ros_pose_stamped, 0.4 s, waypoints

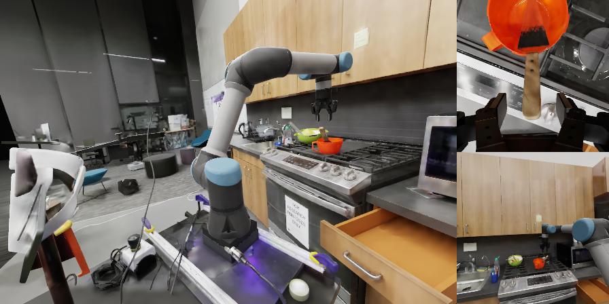R 716 -79 463, 5 0 -100, -6 -100 0, 50. Camera -378 -419 551, 68 70 -21, 69 -71 -10
pose: {position: {x: 0.7162, y: -0.0794, z: 0.4635}, orientation: {x: 0.999, y: -0.028, z: 0.027, w: 0.001}}
gripper: {position: 0.0500}

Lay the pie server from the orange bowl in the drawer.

pose: {position: {x: 0.7416, y: -0.0807, z: 0.3723}, orientation: {x: 0.996, y: -0.009, z: -0.089, w: 0.024}}
